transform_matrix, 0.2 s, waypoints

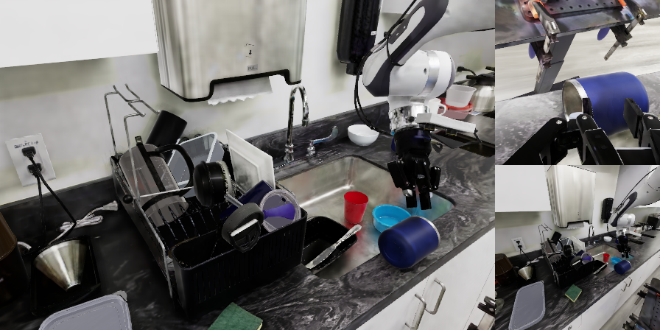R 382 -163 267, -50 49 -72, 42 86 29, 37. Camera 184 516 690, 66 -58 -48, -67 -75 -1
matrix: -0.755 0.424 -0.501 0.382 0.159 0.858 0.488 -0.163 0.637 0.289 -0.715 0.267; gripper: 0.037

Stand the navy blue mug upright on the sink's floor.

matrix: -0.627 0.701 -0.341 0.398 0.354 0.646 0.676 -0.176 0.694 0.303 -0.653 0.256
